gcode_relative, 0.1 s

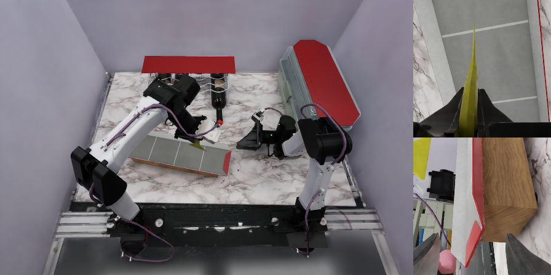R 292 -99 83, 10 99 -4, 21 -6 -98, 49. L 245 78 208, -13 -49 -86, -91 40 -8, 7. Camera -110 43 852, 49 -1 -87, -1 -100 0

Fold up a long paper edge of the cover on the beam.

T1 G91 G1 X0.4 Y0.8 Z-1.8 A0.0 B0.3 C-0.3 S49.8
T2 G91 G1 X-2.1 Y-10.4 Z-0.4 A-0.3 B-0.9 C-0.3 S0.0
